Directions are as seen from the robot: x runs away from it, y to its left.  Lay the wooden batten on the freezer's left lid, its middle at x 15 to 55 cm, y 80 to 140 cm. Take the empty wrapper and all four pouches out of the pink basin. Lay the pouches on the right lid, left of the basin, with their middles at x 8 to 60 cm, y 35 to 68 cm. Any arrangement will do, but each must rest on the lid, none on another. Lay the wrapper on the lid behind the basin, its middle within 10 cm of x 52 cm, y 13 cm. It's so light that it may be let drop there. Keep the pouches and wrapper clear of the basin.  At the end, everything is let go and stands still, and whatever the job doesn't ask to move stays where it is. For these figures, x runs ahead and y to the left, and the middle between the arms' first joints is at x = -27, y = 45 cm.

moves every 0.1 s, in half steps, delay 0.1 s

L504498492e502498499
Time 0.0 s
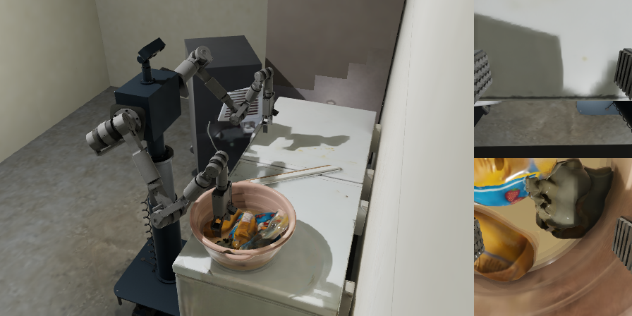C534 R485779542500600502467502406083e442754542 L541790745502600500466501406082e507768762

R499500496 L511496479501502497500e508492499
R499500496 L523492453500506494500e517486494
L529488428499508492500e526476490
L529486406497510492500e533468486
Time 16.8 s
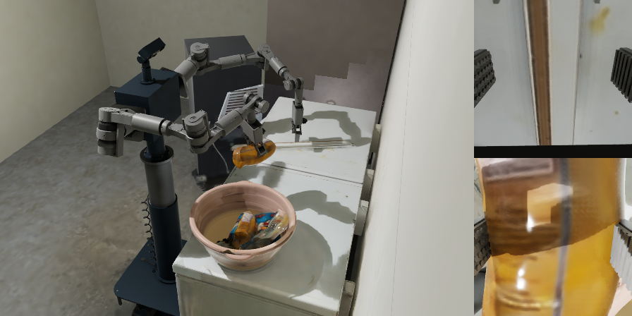C534 R519752638512594532553521418069e466684552 L578803743501600500505500400079e534699798

R519492557496508495490e512476562
R506496521e505490524
hold
hold
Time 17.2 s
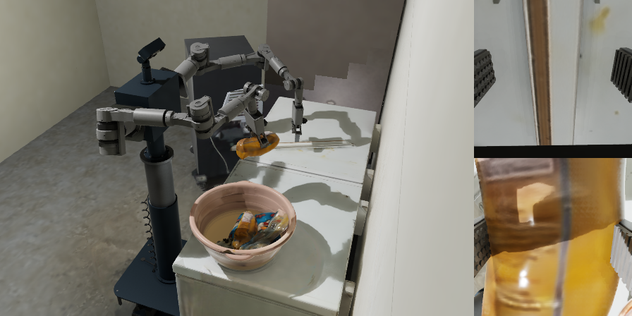C534 R522751648516594529550517415069e469680565 L578803743501600500505500400079e534699798

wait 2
R502522512e506512515
R501584544497500503490e515544548
R491650580495498508490e522582590
R469688607493496509490e516606613
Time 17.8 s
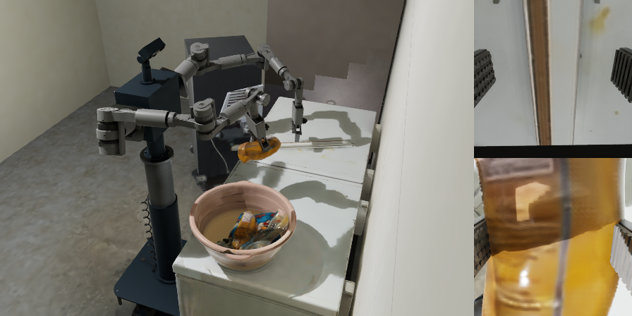C534 R524768656514595527549517414069e471689574 L578803743501600500505500400079e534699798

R449690615492494507490e503608618
R439658599494494507490e492590601
R452598567498494505490e489558564
R476538528e496522523
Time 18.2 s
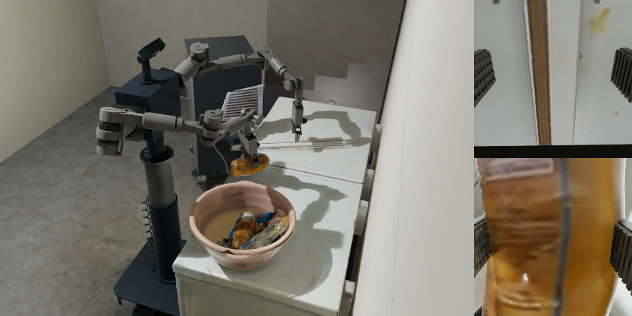C534 R514798676510597524552515416069e471705592 L578803743501600500505500400079e534699798

R496508501
hold
hold
hold
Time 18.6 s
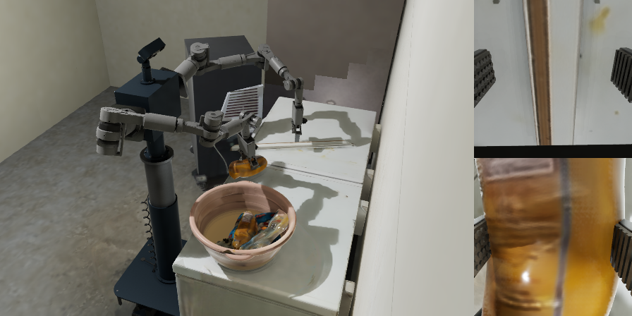C534 R513801677509597523552515416069e471708595 L578803743501600500505500400079e534699798

hold
R500508500
R500518500
R500520500
R500516500499502498490
R498514501
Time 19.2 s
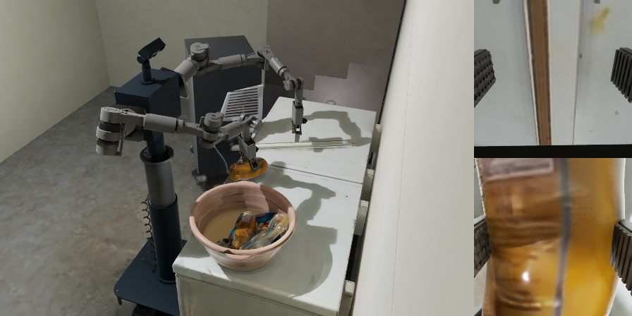C534 R514804676510597523551515415069e471709595 L578803743501600500505500400079e534699798

R500514500
R500510500
R498504501500498500514
R500502500500500500513
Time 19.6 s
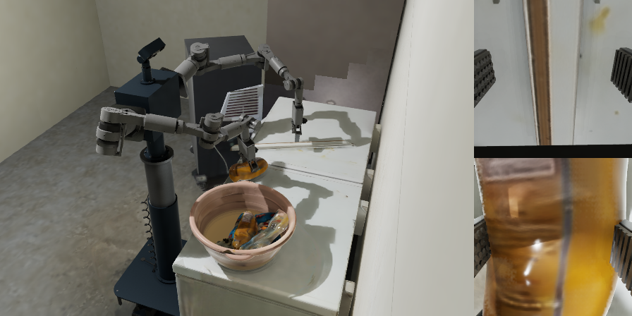C534 R514805677511597523551515415069e470710595 L578803743501600500505500400079e534699798

R500502500500500500512
R499502498500500500506
hold
hold
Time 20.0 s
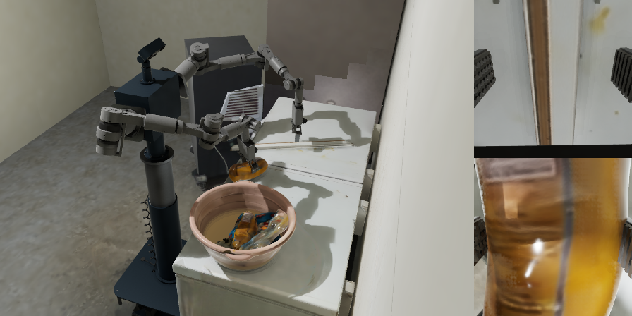C534 R514806677511597523551515415079e470710595 L578803743501600500505500400079e534699798

hold
R499488496
R498476494
R498474494
R498474494
R499484496
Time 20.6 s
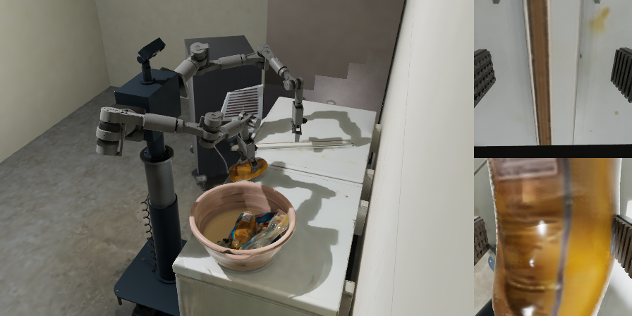C534 R513802676511597524551515416079e471708594 L578803743501600500505500400079e534699798

R501496497
hold
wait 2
R503496490500498500500e502498493
R514484467500492500500e504492471
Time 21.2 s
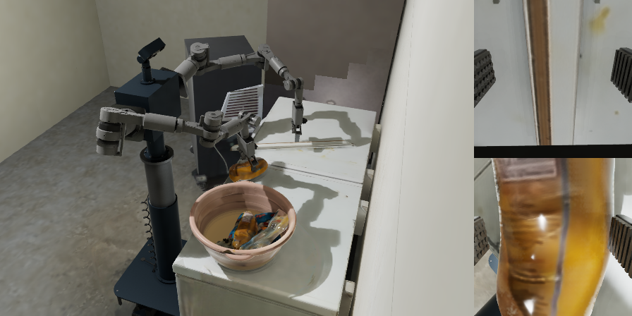C534 R513800676511597524552515416079e471706590 L578803743501600500505500400079e534699798

R525468435499486498500e505484443
R534452407500482496500e505474415
R536440384502478493500e499468394
R536430365501474491500e491462382
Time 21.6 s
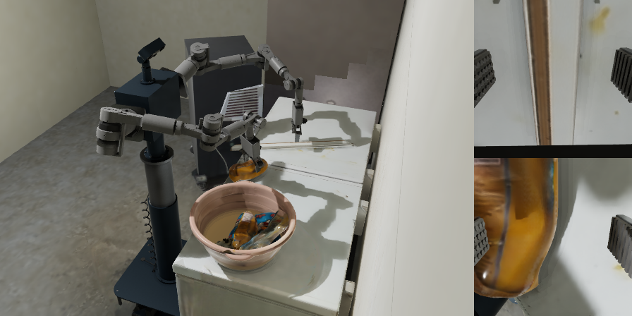C534 R518792661509596525563514423079e472702578 L578803743501600500505500400079e534699798

R528422357499472492500e481458379
R519420356498474490500e471458381
R508422367500472489500e462458386
R499428377500474489500e457460396
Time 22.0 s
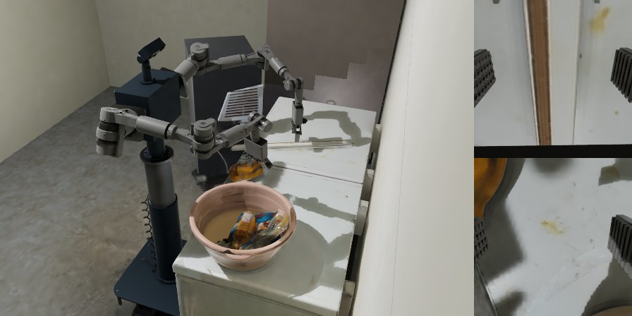C534 R522775632510596527580509440079e468694554 L578803743501600500505500400079e534699798

R494438396498480490500e458466415
R492454422499484492500e466474438
R496472455500490494500e478484463
R499490481e491494486
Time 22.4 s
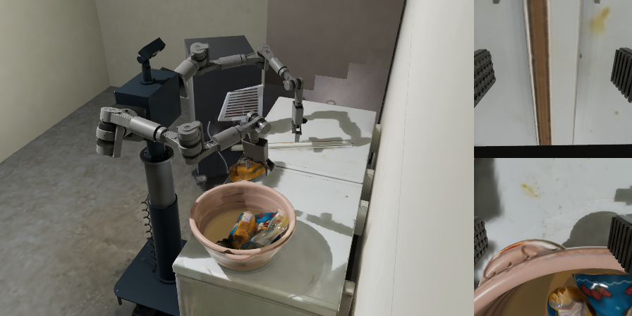C534 R521763611512595528588503453079e460687538 L578803743501600500505500400079e534699798

hold
hold
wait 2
R499506492e498504494
R498520471504498500500e487516475
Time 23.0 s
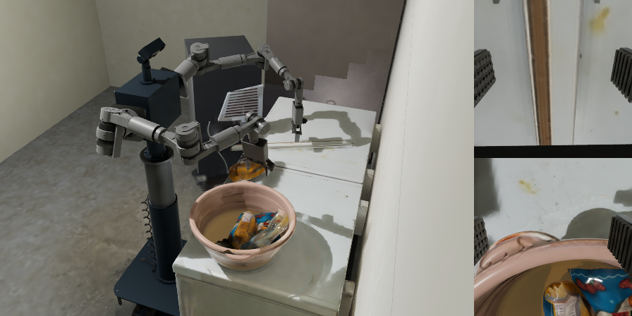C534 R521763611512595529589502454079e458687535 L578803743501600500505500400079e534699798

R494538443507496502500e472528453
R488552415509494501500e457536435
R480564394510494498500e439542422
R472572378508496497500e427540418
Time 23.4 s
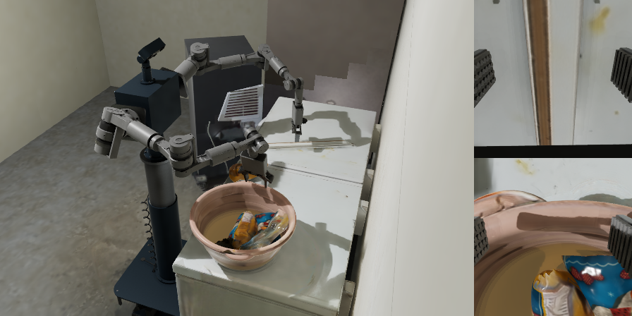C534 R518773595511593536591505459079e450694523 L578803743501600500505500400079e534699798

R463572371505496496500e420534423
R455570367503496497500e416526429
R450564376499498496500e420516440
R453550396499498496500e429508452
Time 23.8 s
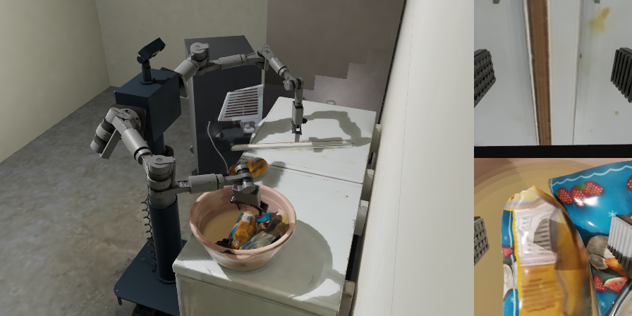C534 R510788568513591539593502464079e434700509 L578803743501600500505500400079e534699798

R462536420499496496500e445502467
R477522449e467500480
R489508481e487500494
R497500497
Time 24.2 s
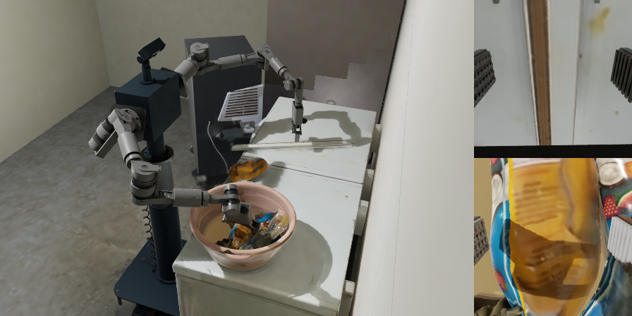C534 R504793556514591538594500465079e425701503 L578803743501600500505500400079e534699798

R500500500
hold
hold
R503510508497502499500
R505518513
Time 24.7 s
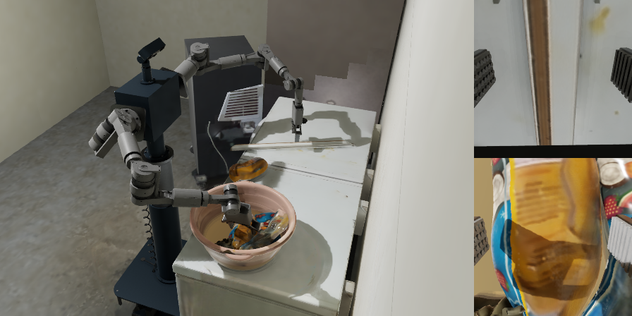C534 R505793557516591537593499464079e425701503 L578803743501600500505500400079e534699798

R502514510
R503516508
R503524509
R503526509
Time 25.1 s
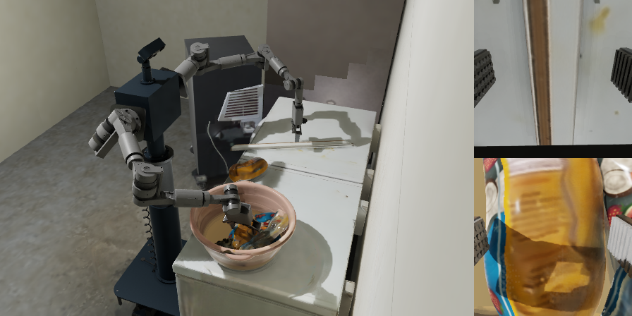C534 R506797560515591537594499465079e427703504 L578803743501600500505500400079e534699798

R503516508
R501516508
R502518506
R502518506
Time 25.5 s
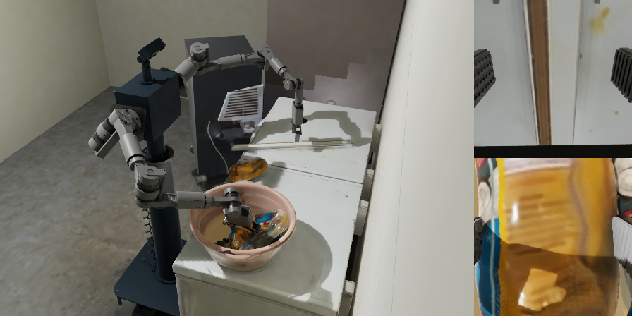C534 R505800561515592537594499465080e428705505 L578803743501600500505500400079e534699798

R505514507
R504514505
R501508504
R501504502497500499460
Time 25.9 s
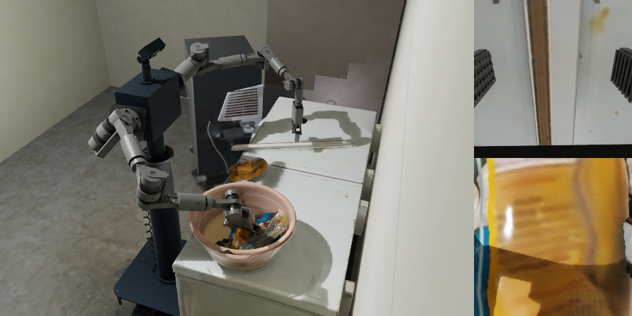C534 R506804563515592537594499465080e429707506 L578803743501600500505500400079e534699798

R502502499497500499460
R502500499500500500460
R502500499500500500460
R500500500500500500460
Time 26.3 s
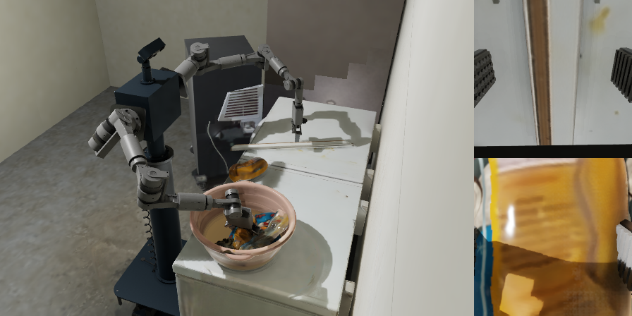C534 R506804562515592537594499465070e429707506 L578803743501600500505500400079e534699798

R500500500500500500460
R496490501
R491478503
R492484503
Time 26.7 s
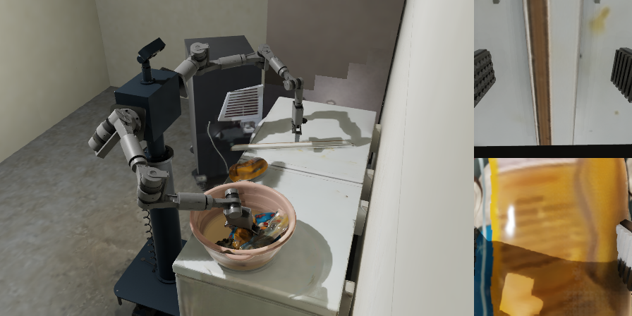C534 R505803562515592536594499465070e429707506 L578803743501600500505500400079e534699798

R494482502
R491476503
R494482502
R497492499
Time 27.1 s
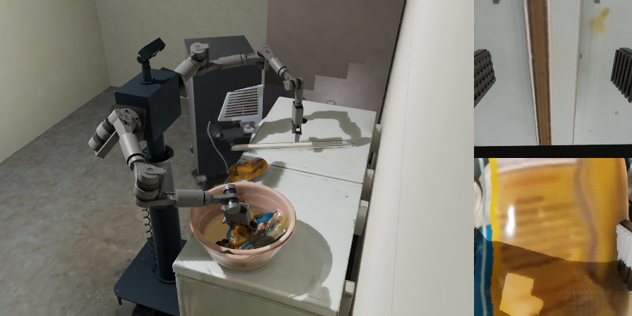C534 R504799563515592536594498465070e427704504 L578803743501600500505500400079e534699798

hold
hold
hold
R504448500e499472498
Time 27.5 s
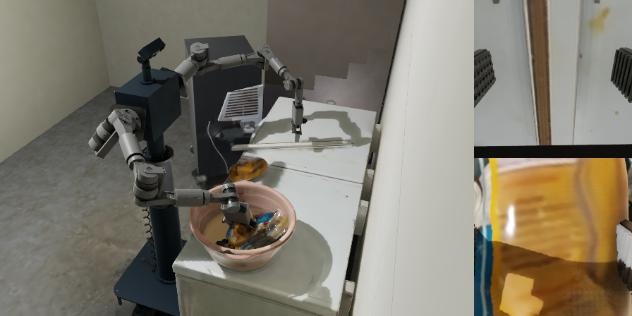C534 R503799563515592536594498465070e426699504 L578803743501600500505500400079e534699798

R499336503501502502490e489408493
R484260502e474368493
R481302501e469394497
R490414497e485454499
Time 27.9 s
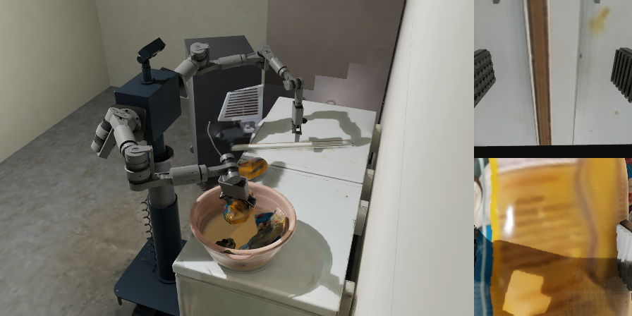C534 R500764564514592537593500464069e424686503 L578803743501600500505500400079e534699798

R499482498
R500500500
hold
hold
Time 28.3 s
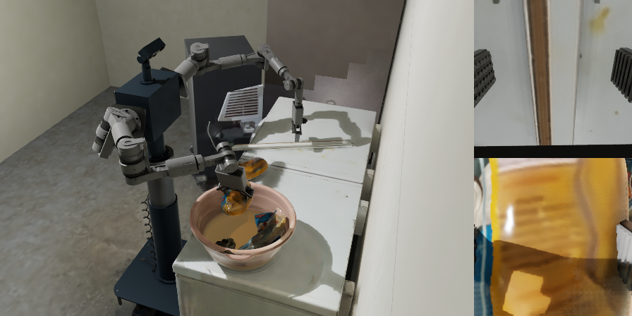C534 R499758564514592536594500465069e424682504 L578803743501600500505500400079e534699798

hold
R518498508500504500490e515504507
R567496533506516498490e548510525
R625492567511526494490e584516548
R663484600514534493490e611518574
R679478628517538494490e622512600
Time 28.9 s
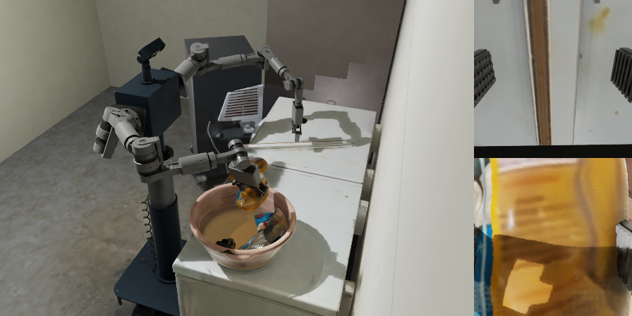C534 R518757573522590538586500449069e434683511 L578803743501600500505500400079e534699798

R676474646516538492490e622502621
R656468651514536493490e604494632
R624468640511530494490e584488629
R592472615508522493490e558486606
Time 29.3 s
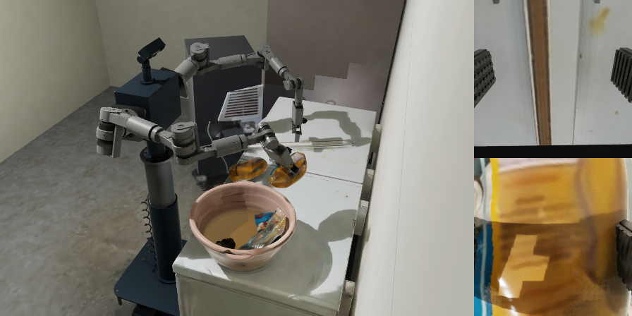C534 R557751606540583538565503424069e458684536 L578803743501600500505500400079e534699798

R550480571504512494490e531490565
R516492526e512496526
R504500505
hold
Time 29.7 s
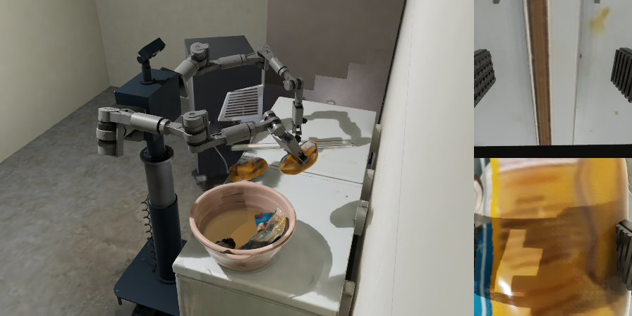C534 R564749615544582537561503421069e464682547 L578803743501600500505500400079e534699798

hold
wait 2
R504530500499502503490e507512512
R513610506493510509490e522546541
R511694513487516516490e533582571
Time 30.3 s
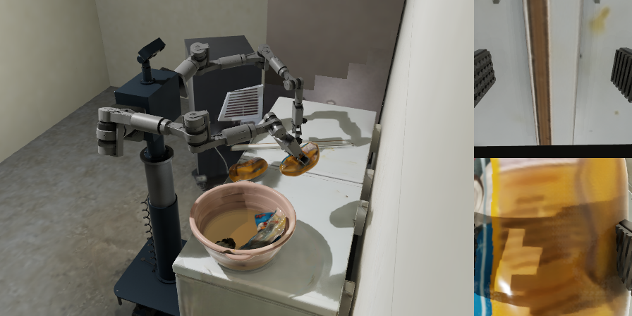C534 R566754614545582535559502419069e465685550 L578803743501600500505500400079e534699798

R493732522485516516490e530600587
R479708525486512514490e519594580
R478634521489506510490e509564559
R487552511e503526525
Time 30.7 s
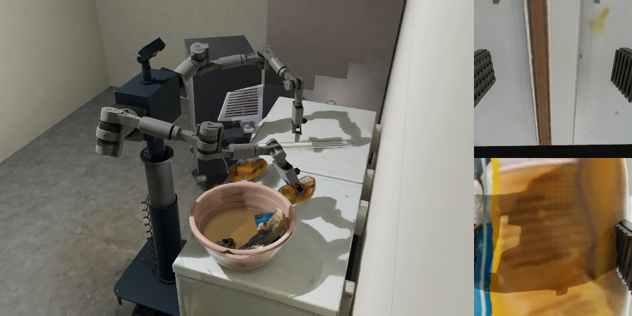C534 R564799618538590520550498413069e470703565 L578803743501600500505500400079e534699798

R497508503
hold
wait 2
R500510500
R500518500
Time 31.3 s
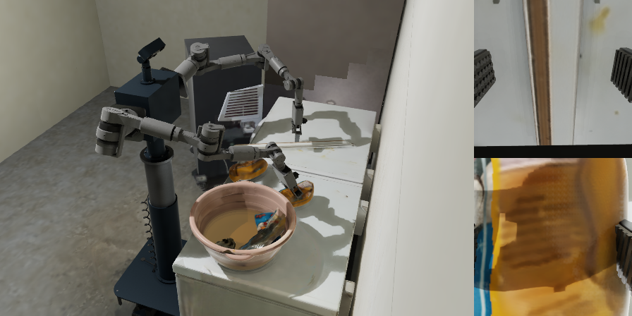C534 R564801618538590520550499413069e471706568 L578803743501600500505500400079e534699798

R500520500
R500518500502500499490
R500516500
R499514498
